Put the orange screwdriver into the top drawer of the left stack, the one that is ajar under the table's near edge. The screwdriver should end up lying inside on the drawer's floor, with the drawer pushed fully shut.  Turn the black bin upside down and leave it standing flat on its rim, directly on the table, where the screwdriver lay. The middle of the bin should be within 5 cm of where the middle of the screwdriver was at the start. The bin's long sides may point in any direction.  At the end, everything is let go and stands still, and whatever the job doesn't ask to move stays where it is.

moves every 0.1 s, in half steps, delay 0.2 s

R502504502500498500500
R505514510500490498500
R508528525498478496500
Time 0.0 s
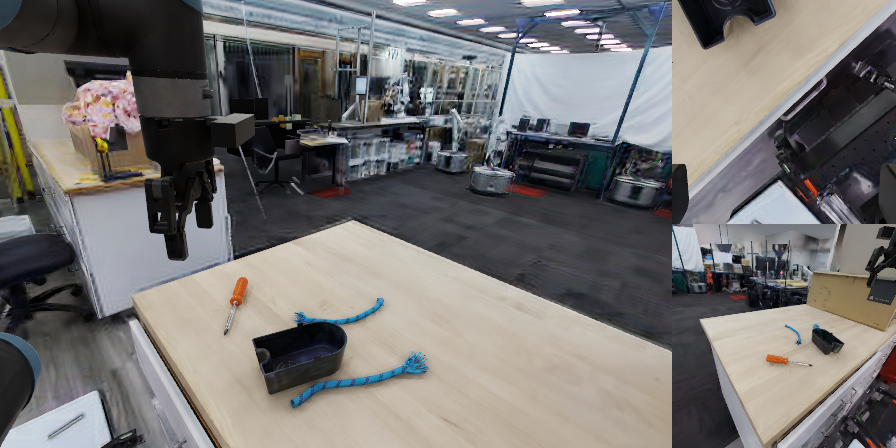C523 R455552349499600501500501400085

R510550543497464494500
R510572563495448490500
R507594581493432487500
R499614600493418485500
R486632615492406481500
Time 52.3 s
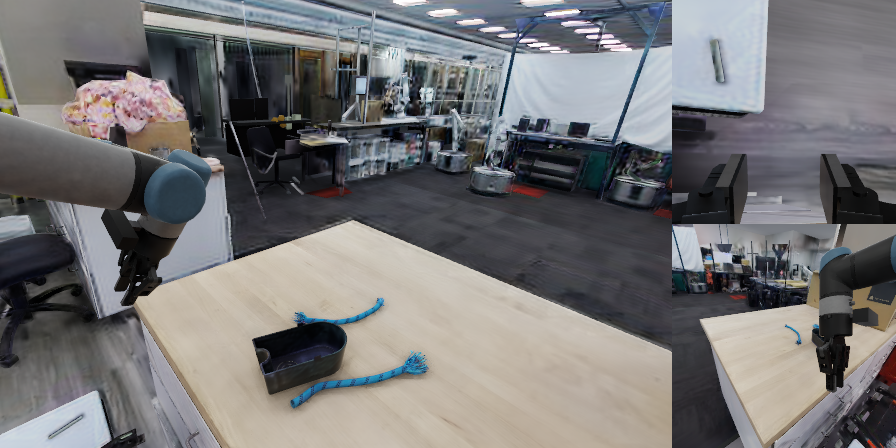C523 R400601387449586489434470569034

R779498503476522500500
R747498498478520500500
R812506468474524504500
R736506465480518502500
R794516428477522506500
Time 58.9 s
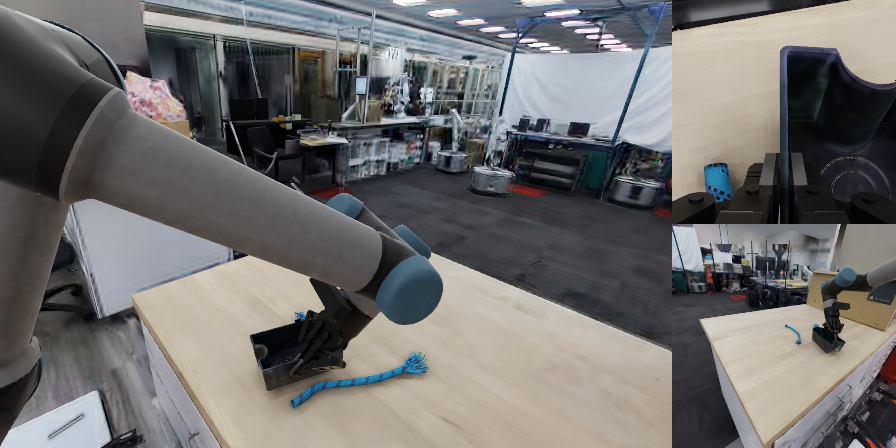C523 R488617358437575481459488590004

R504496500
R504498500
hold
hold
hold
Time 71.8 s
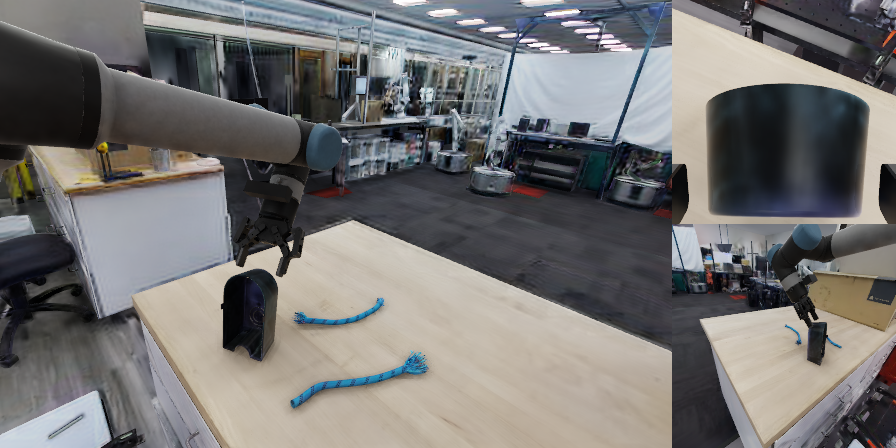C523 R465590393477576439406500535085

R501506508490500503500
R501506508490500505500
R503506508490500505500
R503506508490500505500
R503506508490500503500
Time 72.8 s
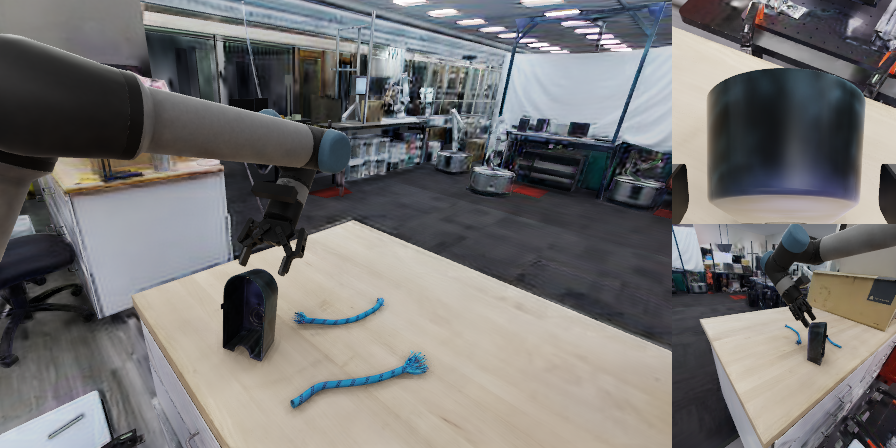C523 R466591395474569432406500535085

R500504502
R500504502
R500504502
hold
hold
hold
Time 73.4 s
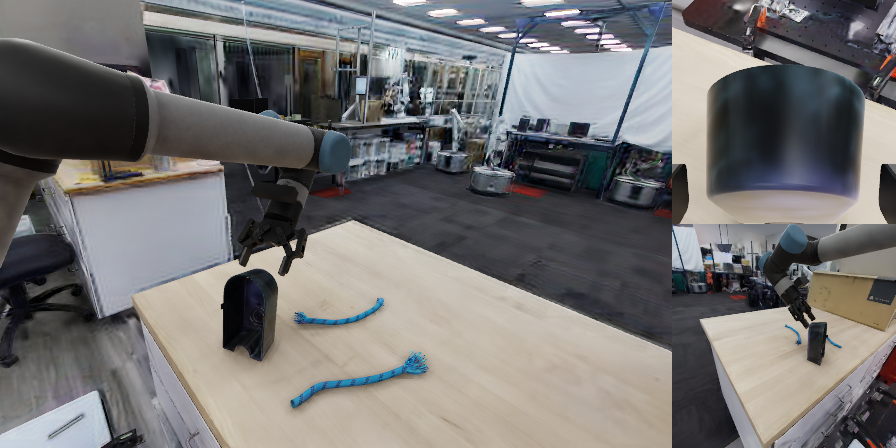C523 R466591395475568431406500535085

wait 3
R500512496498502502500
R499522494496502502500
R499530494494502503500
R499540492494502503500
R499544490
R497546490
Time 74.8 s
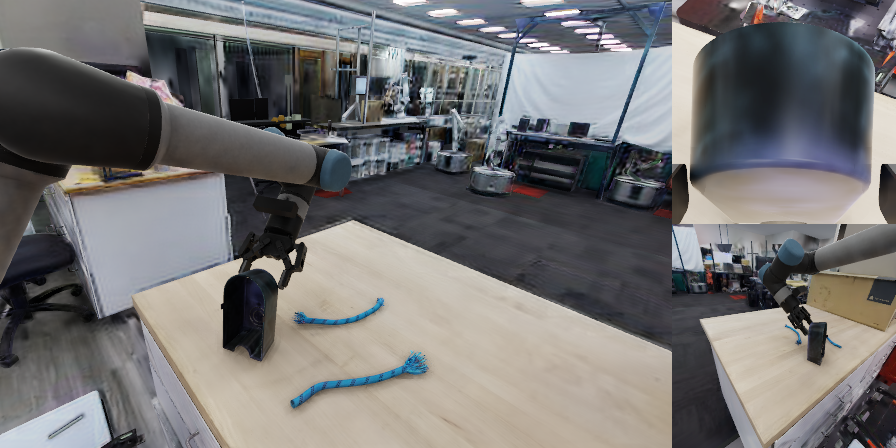C523 R465599394473566429406500535085

R499526492
R499524492
R499524492
R499524492
R499522494
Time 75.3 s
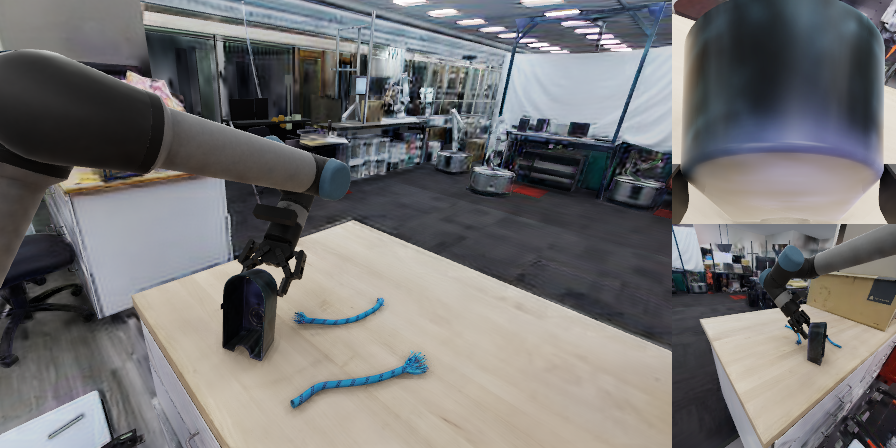C523 R465603394473566429406500535085

R499520494
R501518494
R501516494
R501514494
R501512494
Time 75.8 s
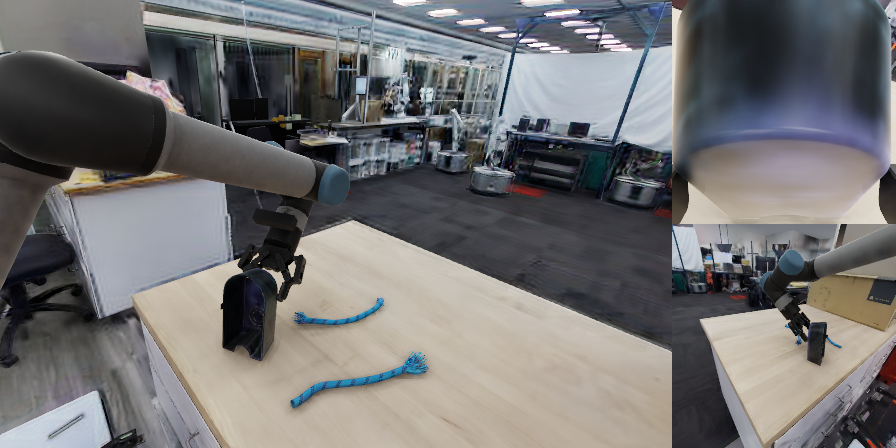C523 R465606393473566429406500535085

R501508494500500500475
R500506496500500500475
R498506496500500500475
R498504496
R498504496500500500478
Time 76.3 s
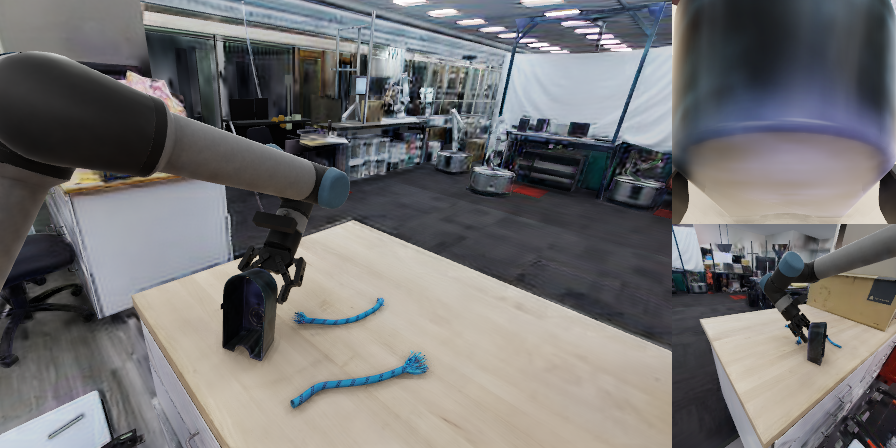C523 R465607393473566429406500535083

R498504496500500500478
R498504496500500502478
R500504496
R500504498
R500504498
R498504498
R498492498
R498480498
R498480498
R500482498
R500486500
R502488500
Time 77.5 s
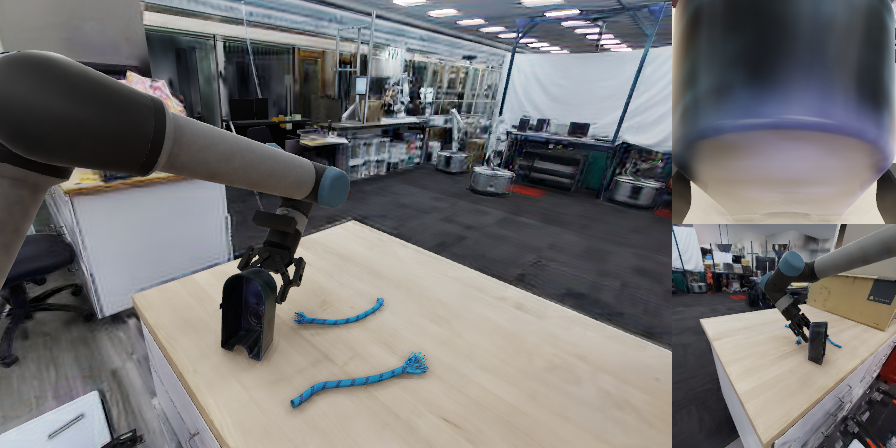C523 R465606393473565429406500535082

R502492500
R502494500
hold
hold
hold
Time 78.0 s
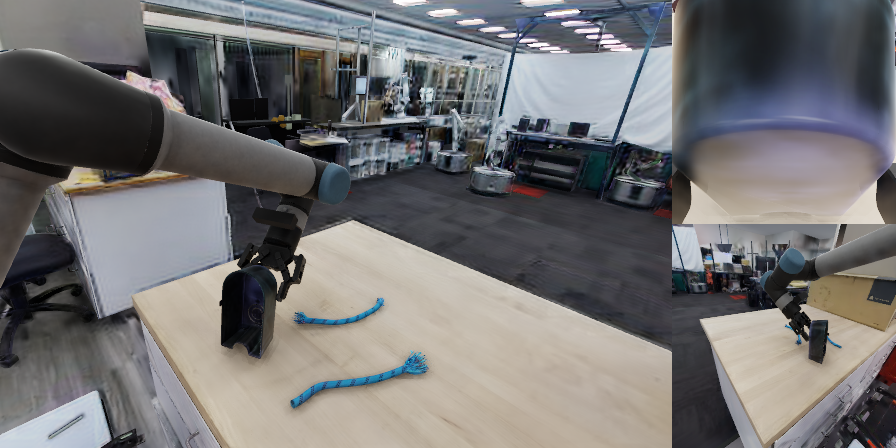C523 R465604393473565429406499535082

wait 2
R496492504508500497490
R491482507517500493490
R487472511525500490490
R487474509523500490490
R485470511527500488490
R483470511531500487490
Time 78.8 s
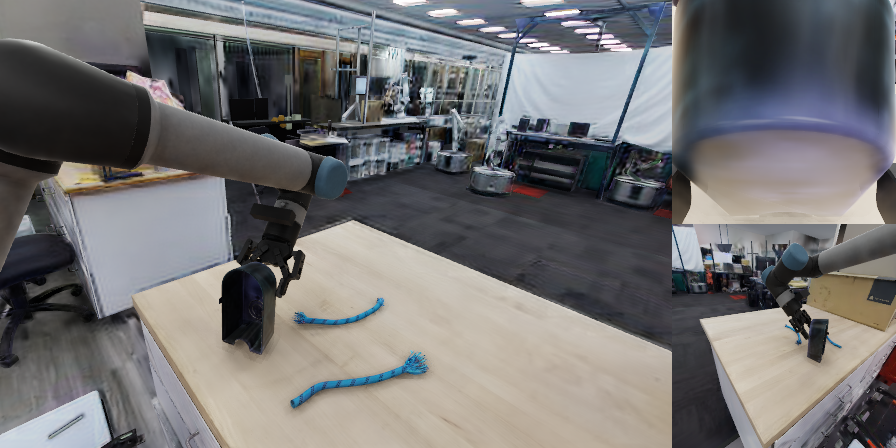C523 R465602394475570433406500535082

R481470512533500487490
R477472514542500484490
R474472516550500482490
R472478518556500481490
R470482519560500479490
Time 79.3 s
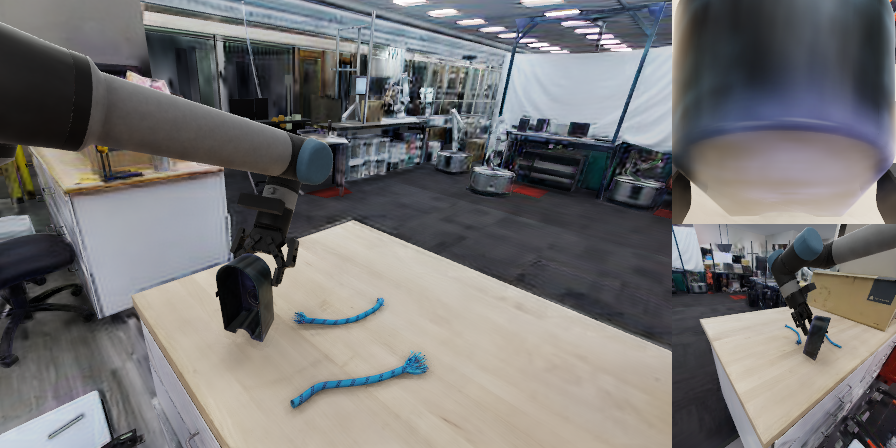C523 R462597396481584449407500536082

R470488519562500477490
R468494519562500477490
R468500519562500475490
R468504519562500475490
R468510521562500475490
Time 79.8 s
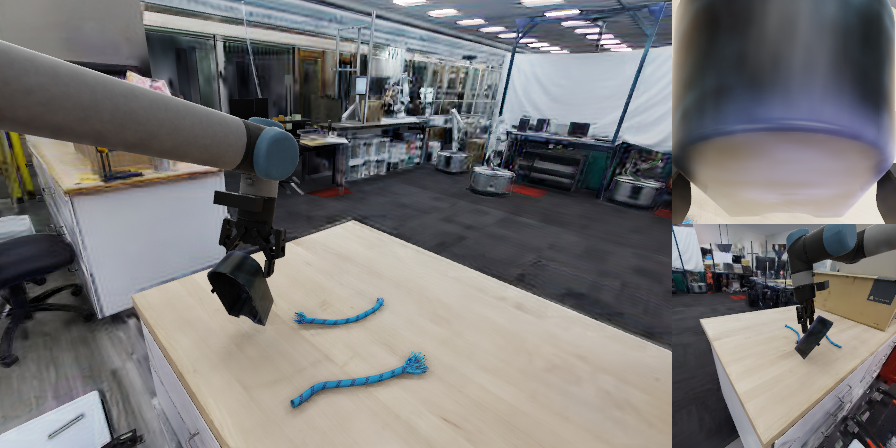C523 R458594399491597478407500536082

R470512521562500475490
R470518521562500477490
R470522521562498477490
R470528521562498477490
R470532521560498477490
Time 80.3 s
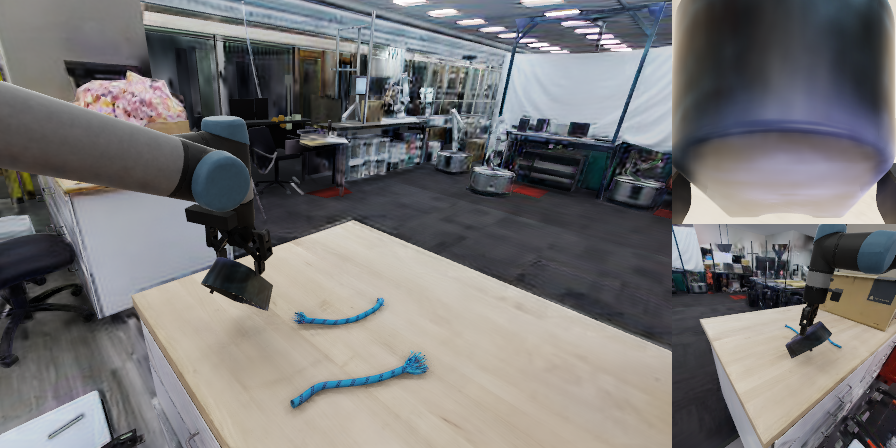C523 R454595403504599511407500536082

R474526516548500482490
R474530516546500482490
R477532514544500484490
R479532512539500485490
R479534512537500485490
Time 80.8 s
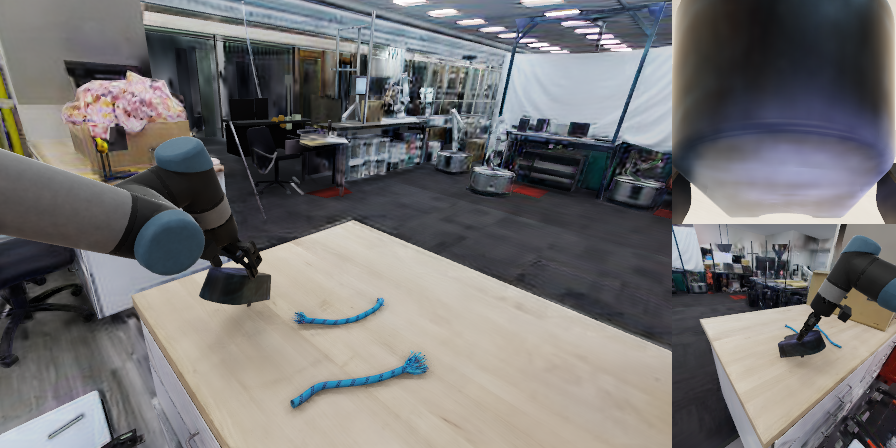C523 R450599406514591538406500535082

R481536512535500487490
R481538512535500487490
R483536511531500491490
R483534509527500492490
R485532507523500494490
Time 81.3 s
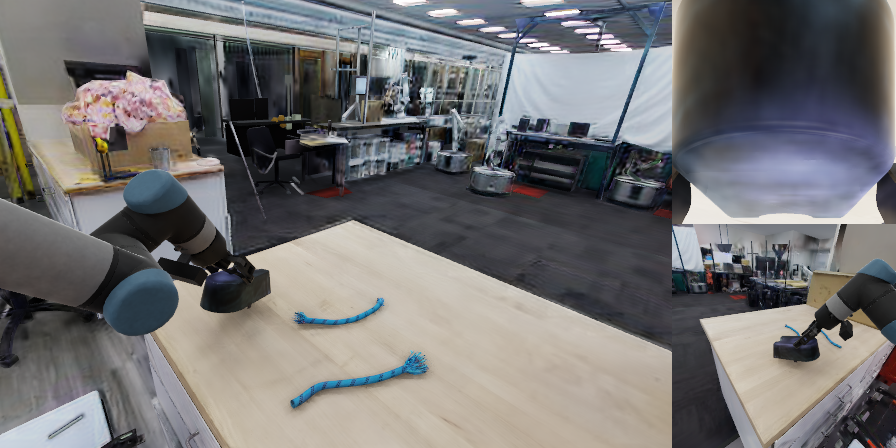C523 R448603408521581555406500535082

R488532505519500494490
R488532505517500493490
R490530505516500495490
R490528503514500495490
R490524503512500497490
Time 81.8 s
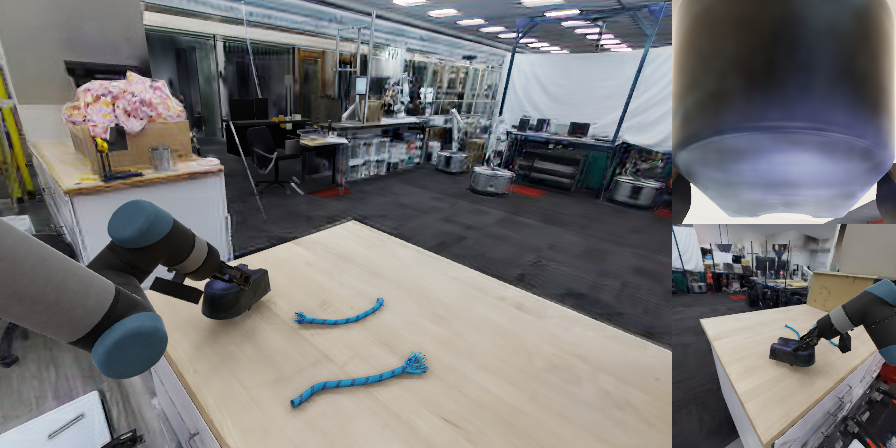C523 R446607410524573564406500535082

R492524501508500499490
R492522501506500499490
R494522499
R494520499504500500490
R494520499504500500490
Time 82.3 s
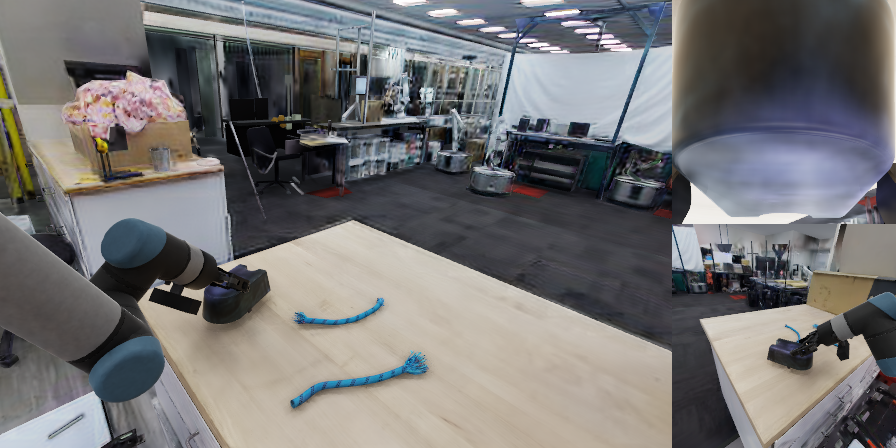C523 R446609411526568568406500535082

R494518499
R494518499504500500490
R494518497
R494516497
R494516497502500500490
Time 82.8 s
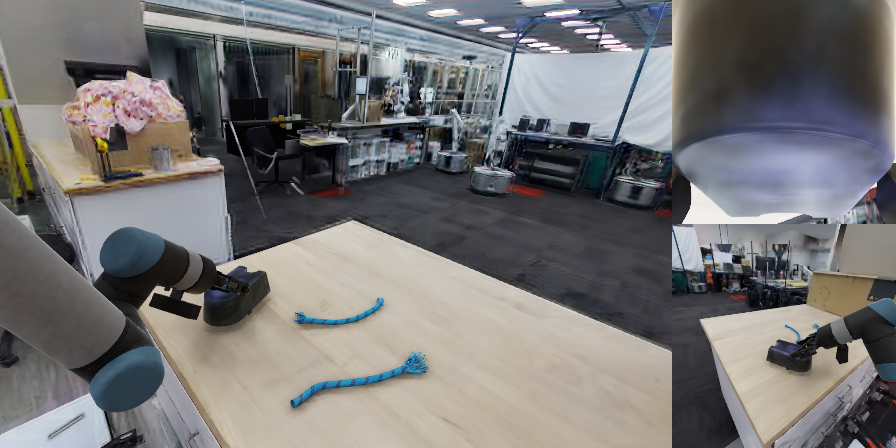C523 R445611411526567570406500535082

R496516498
R496516500502500500490
R496516500
R496514500
R494514497502502500490
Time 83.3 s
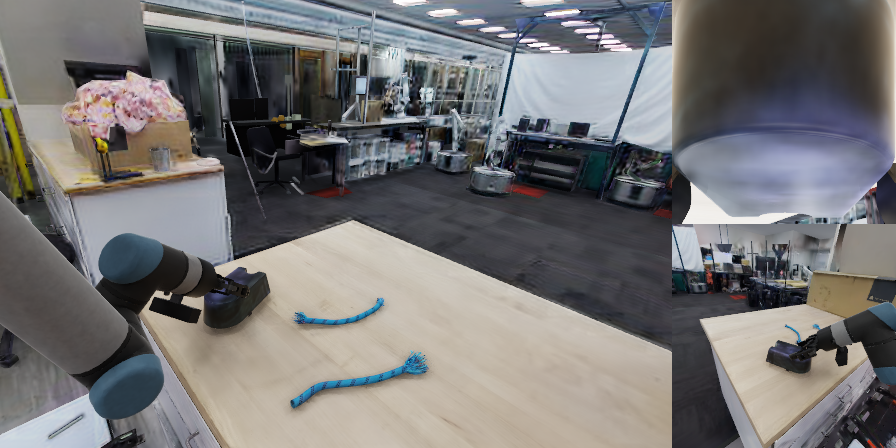C523 R445612411527565571406500535082

R494514497
R494514497
R494512497
R494512497
R494510497
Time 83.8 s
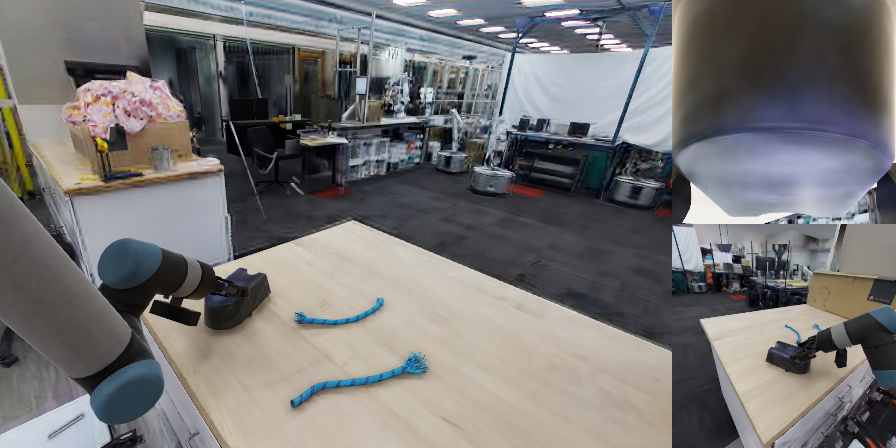C523 R445613411528564571407501536082

R494510497
R494508497
R496506500
hold
hold
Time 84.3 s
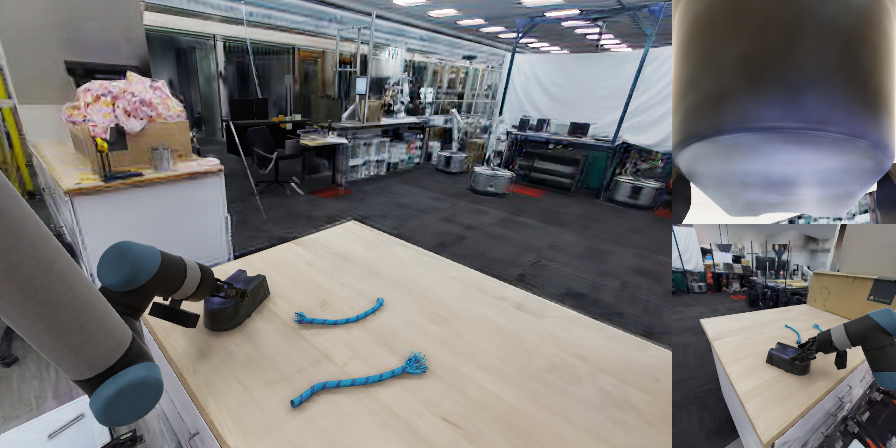C523 R445614411527565571407500536082

hold
R500500500502498500514
hold
hold
hold
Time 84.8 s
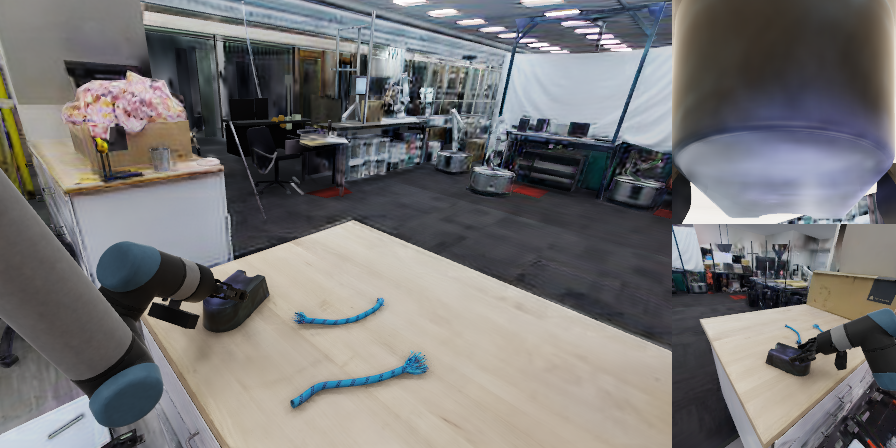C523 R444615411527565571406500535082

hold
hold
hold
hold
hold
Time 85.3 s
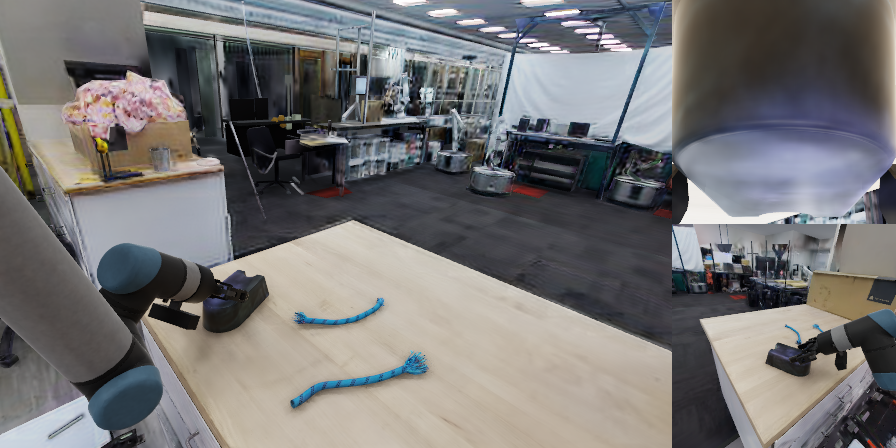C523 R444615411527564572406500535085

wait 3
R500488500
R500476498
R500470498
R499462494
R499456492
R499458492
R497456488
R495456486
